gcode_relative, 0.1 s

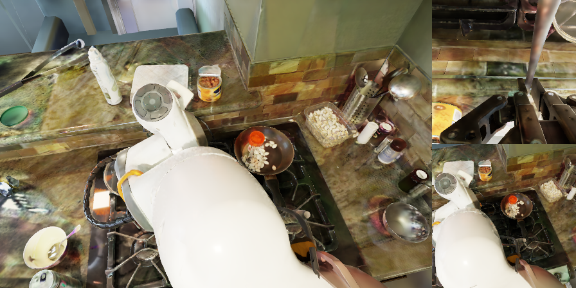R 669 102 214, 54 1 -84, -3 100 -1, 13. Camera 155 50 814, 58 -10 -81, -18 -98 0

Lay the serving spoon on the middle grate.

G91 G1 X-7.8 Y-7.8 Z-3.1 A0.1 B0.0 C-0.2 S0.2
